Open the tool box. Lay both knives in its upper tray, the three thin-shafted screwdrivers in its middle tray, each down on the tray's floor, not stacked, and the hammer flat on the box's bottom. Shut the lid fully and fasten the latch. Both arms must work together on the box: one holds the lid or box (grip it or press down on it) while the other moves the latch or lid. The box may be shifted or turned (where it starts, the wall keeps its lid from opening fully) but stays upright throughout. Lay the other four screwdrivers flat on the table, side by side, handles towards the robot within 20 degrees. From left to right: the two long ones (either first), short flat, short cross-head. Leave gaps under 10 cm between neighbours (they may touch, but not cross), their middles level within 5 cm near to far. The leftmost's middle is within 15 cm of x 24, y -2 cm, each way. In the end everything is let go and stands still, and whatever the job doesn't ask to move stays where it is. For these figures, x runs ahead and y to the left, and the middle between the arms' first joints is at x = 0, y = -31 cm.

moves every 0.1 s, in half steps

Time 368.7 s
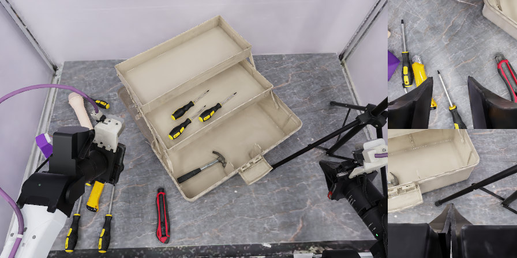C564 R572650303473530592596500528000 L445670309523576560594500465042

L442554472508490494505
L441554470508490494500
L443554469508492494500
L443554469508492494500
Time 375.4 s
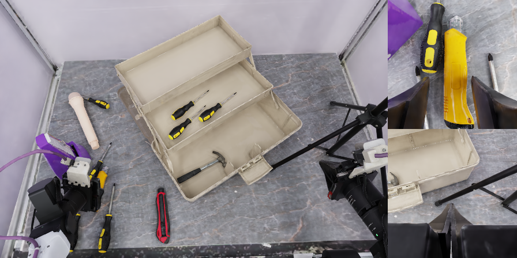C564 R572650303473530592596500528000 L421705302514567573598499482047

L507522488495496498500
L506518490
L505510496
L499504498
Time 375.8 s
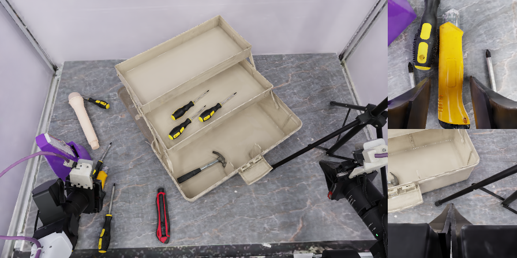C564 R572650303473530592596500528000 L422707301514568572599498483045

L497502499500498500493
L499502498500500500493
L500500500500500500495
hold
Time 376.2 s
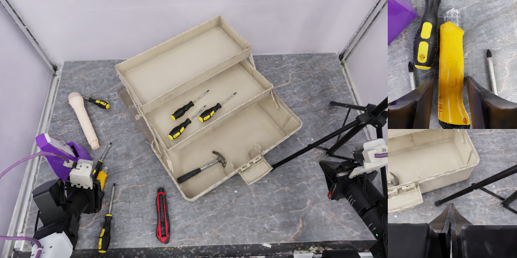C564 R572650303473530592596500528000 L422707301514568572599498483038

hold
hold
L500500500500500500462
L500500500500500500462
L500500500500500500473
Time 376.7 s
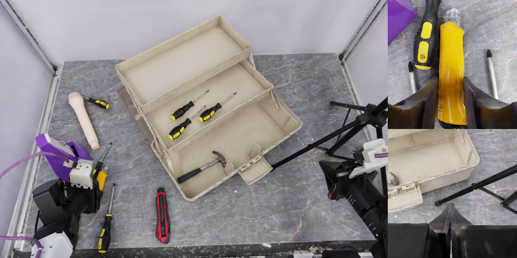C564 R572650303473530592596500528000 L422707301514568572599498484028

L500500500500500500473
L500500500500500500473
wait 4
L501490497
L503480496
L506452495
L509426496
L516392506
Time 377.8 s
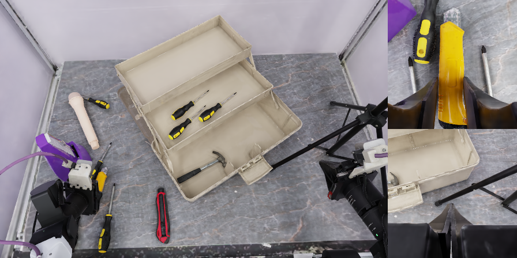C564 R572650303473530592596500528000 L423702300513568572599498484028

L521372512504502500490
L532364511
L539362508498500496490
L544360508497498495490
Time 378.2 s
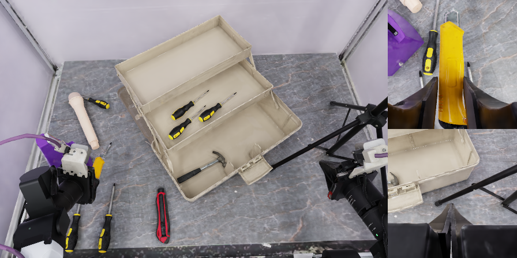C564 R572650303473530592596500528000 L428681304515565575598500480028

L544356508497496495490
L539356508498494496490
L537358509498494496490
L536360510498494496490
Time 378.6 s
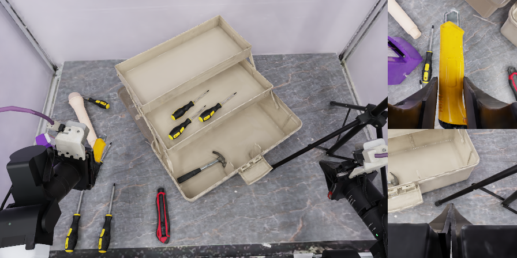C564 R572650303473530592596500528000 L435658308517562577598499479028

L534364510496492497490
L541378525499492498490
L547394542500494500490
L547428553502494499490
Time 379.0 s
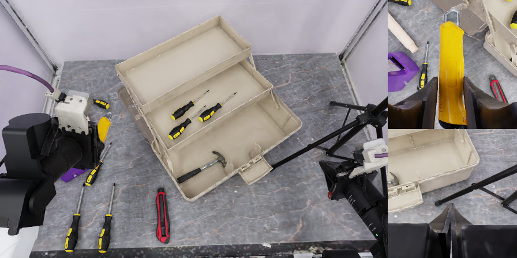C564 R572650303473530592596500528000 L444641314519562576597498477028

L544450563502492499490
L539462568504490500490
L525464552506492499490
L526460559511492499490
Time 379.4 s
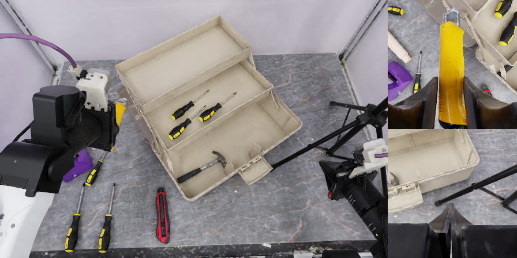C564 R572650303473530592596500528000 L450640323518566573598497478028

L527456565514492498490
L537450582517494499490
L542458593516496497490
L538464597516496497490
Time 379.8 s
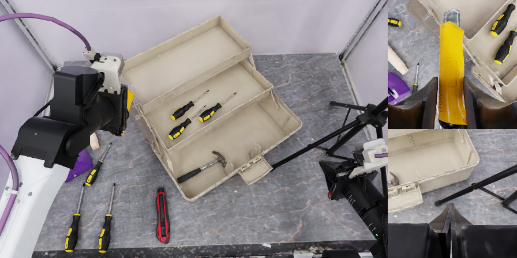C564 R572650303473530592596500528000 L456640334517566573598498479028

L531466592516496497490
L531466592517496499490
L532464595517498499490
L532464591517498499490
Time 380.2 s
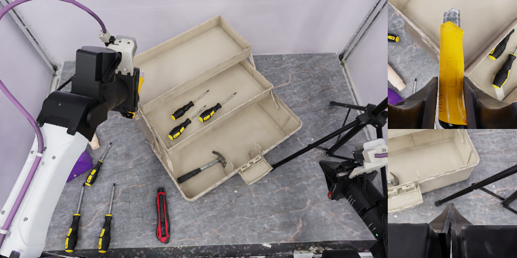C564 R572650303473530592596500528000 L461641347517566573598498480028

L533468593516498497490
L533470593514498498490
L533468588514498498490
L534472590514498498490
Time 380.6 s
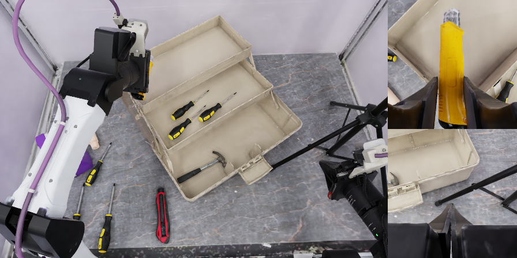C564 R572650303473530592596500528000 L466643360517564575598498480028

L533480584510498497490
L526480569508498498490
L518496551503498501490
L510512531496498502490
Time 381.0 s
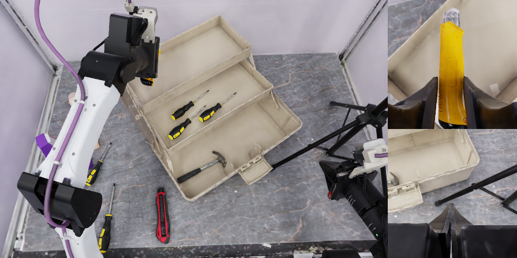C564 R572650303473530592596500528000 L470645372517564575598498480028

L503526512493498503490
L499530503493498503490
L498520496
L497520495496498502490
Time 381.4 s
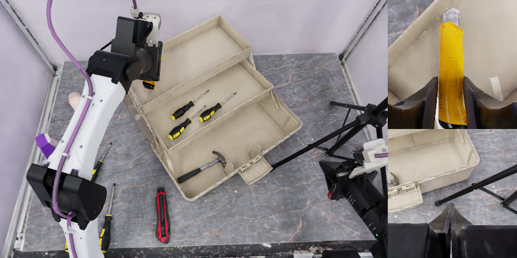C564 R572650303473530592596500528000 L470652372516569571598498480028

L496518497
L497512499
L498502501
L499484503510498497490
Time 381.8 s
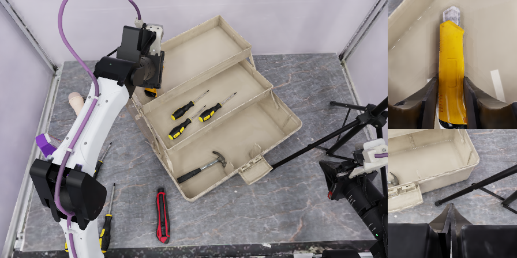C564 R572650303473530592596500528000 L470660372515572568598498480028

L498472501512498497490
L496478497510498497490
L496484497508498498490
L496486497506498499490
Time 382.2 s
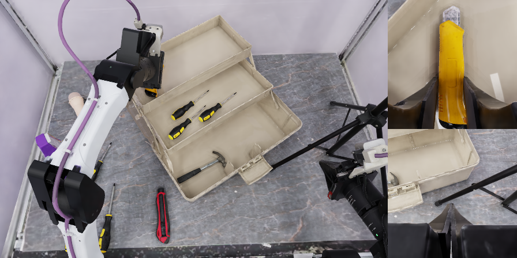C564 R572650303473530592596500528000 L470660372515570570598498480028

L496490495
L496490495
L495490494
L495490494
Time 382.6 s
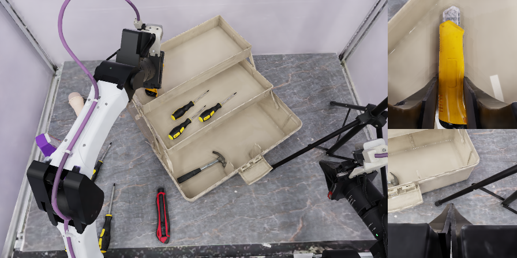C564 R572650303473530592596500528000 L470660372516569570598498480028

L495490494
L495490494503498501514
L495490494503498501514
L495490494501498502513
L498490496
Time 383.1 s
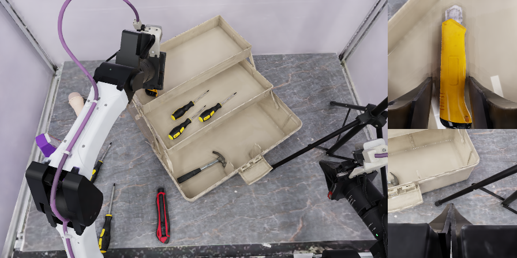C564 R572650303473530592596500528000 L470660372515569571598498481041

L501490497
L501490497
L501490497
L501490497
L501490497
L502490499
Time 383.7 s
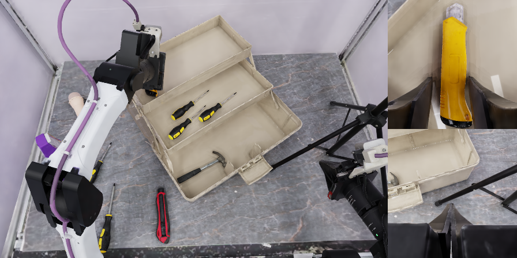C564 R572650303473530592596500528000 L469660371514570570598499482041

L503490501
L502490504
L503490505
L503490505
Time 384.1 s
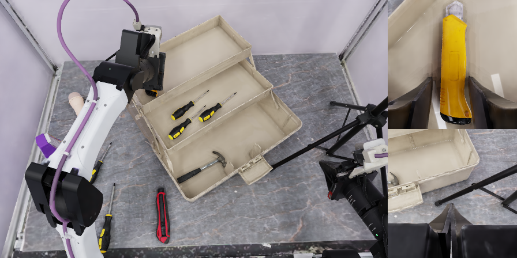C564 R572650303473530592596500528000 L469660371514570570598499482041

L503494505
L503496505
L503496505
L503496505
L503496505
L502496504
L502498504
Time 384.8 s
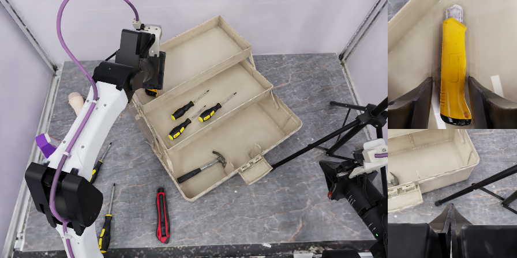C564 R572650303473530592596500528000 L469659372514569571598499482041

hold
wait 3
L499492494
L498480487
L495454476
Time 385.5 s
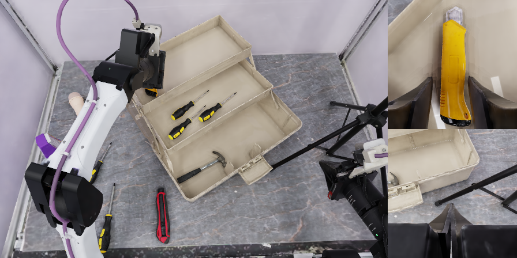C564 R572650303473530592596500528000 L470658372514569571598499482041

L494428465
L488410452
L484406443
L465436430493502503500
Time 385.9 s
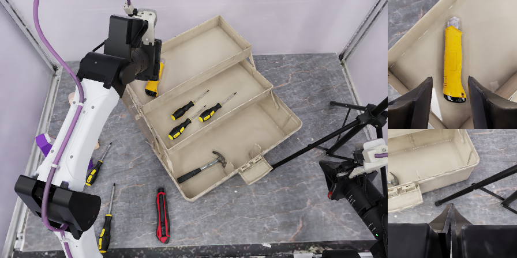C564 R572650303473530592596500528000 L469642368516564575598498481041

L447466421491502504500
L448500432487502506500
L438520434487502506500
L429532443488502508500
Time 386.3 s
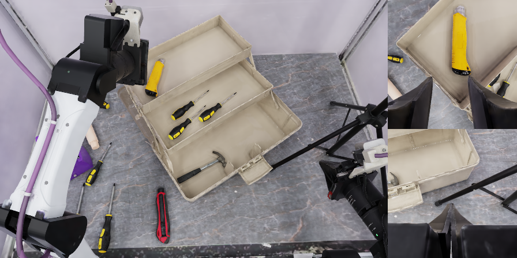C564 R572650303473530592596500528000 L463634357515563576598499481041

L423548441487504506500
L420538443492506506500
L423524446498506505500
L428518448500508504500
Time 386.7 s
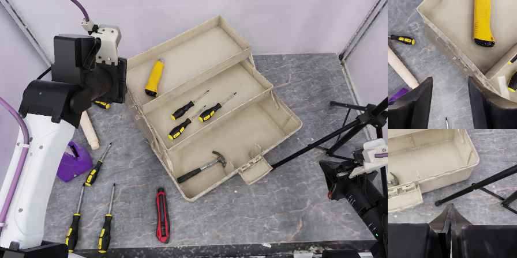C564 R572650303473530592596500528000 L450637347513566574598501481041

L431530449495508504500
L432544450491510504500
L443552461489510505500
L454578469480510505500
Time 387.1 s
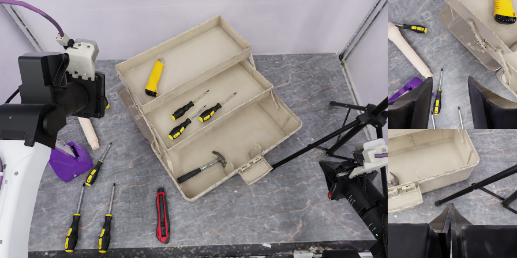C564 R572650303473530592596500528000 L440638339513565575598503480041

L465596477474510506500
L473596484473510504500
L473608486467508505500
L473614486465508506500
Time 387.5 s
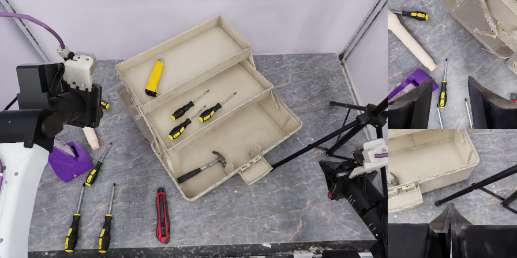C564 R572650303473530592596500528000 L435646337513571570597505477041

L476618487464506504500
L473634482458506505500
L471636481458506505500
L473626480460506504500
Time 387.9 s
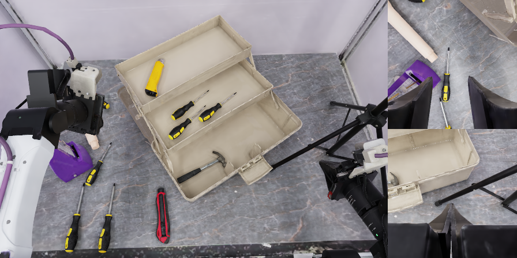C564 R572650303473530592596500528000 L432658335511579560597505475041

L471630476458506505500
L473628475458506505500
L472622474460504504500
L474618473461504503500
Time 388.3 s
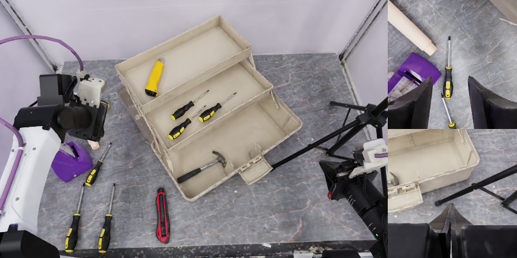C564 R572650303473530592596500528000 L429671334510587549596504472041

L474606473464502504500
L476594474469502504500
L476586474471502505500
L478578473473500504500
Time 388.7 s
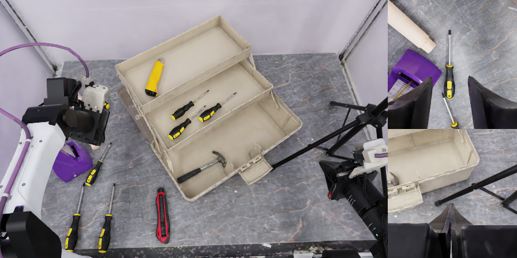C564 R572650303473530592596500528000 L427678334510590542595504471041

L478570473475500503500
L481568474475500503500
L480566472474500501500
L482568471474500501500
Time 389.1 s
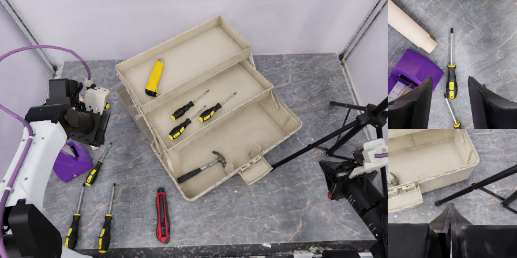C564 R572650303473530592596500528000 L426681334509592539595504470041

L481568469474498501500
L483564468476498500500
L485558469479498501500
L488554470479498501500
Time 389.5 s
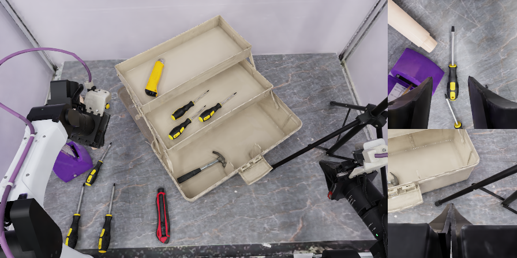C564 R572650303473530592596500528000 L425684333508592537595504470041

L489550472480498501500
L489548472480500501500
L491548471479500499500
L491548471479500499500
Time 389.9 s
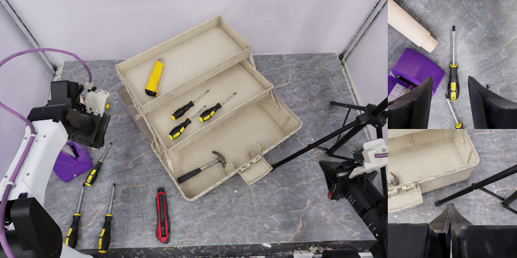C564 R572650303473530592596500528000 L425685333508593536595504470041

L492544473479498499500
L493530477487498500500
L499510483491500500500
L500500491
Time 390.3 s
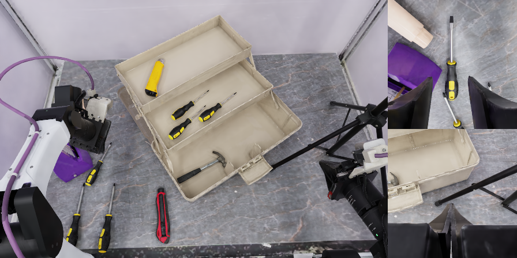C564 R572650303473530592596500528000 L424691330508595529595501470041

L501494497
L501492502
L500492504
L500492504
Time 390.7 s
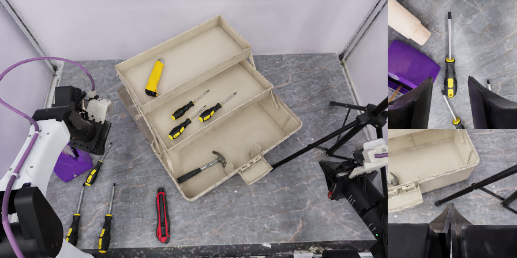C564 R572650303473530592596500528000 L424691329508596527595500470041

L499492507
L499492507
L499492507
L499492507
L499492507
L500494504
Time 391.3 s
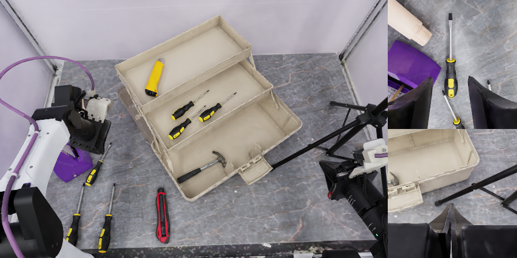C564 R572650303473530592596500528000 L424690329508596528595501470041

hold
hold
hold
L501512502500500500494
L501524502500500500494
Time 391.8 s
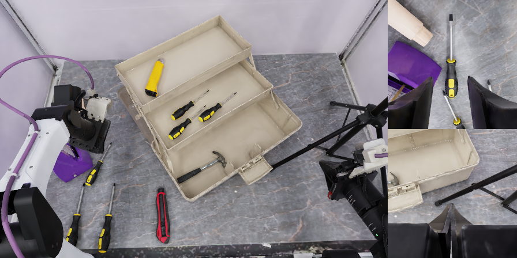C564 R572650303473530592596500528000 L424690330508596528595501470038

L501550506500500500488
L501570506498502501492
L501580502496502500494
L503582501493502499500
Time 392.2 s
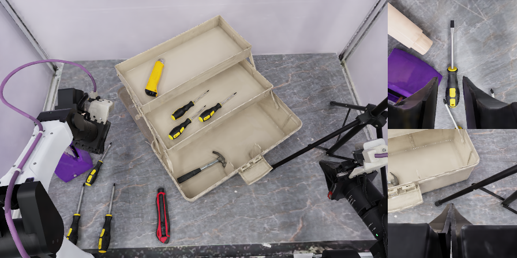C564 R572650303473530592596500528000 L424696331508595529595501470028

L502570504
L503562505
L503556501
L505548496
